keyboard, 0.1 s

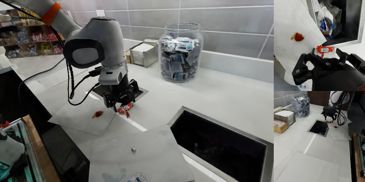R -96 394 427, 1 100 1, 82 -1 57, 89. Camera 408, -7 59 80, 99 11 0

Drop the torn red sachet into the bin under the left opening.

> f2
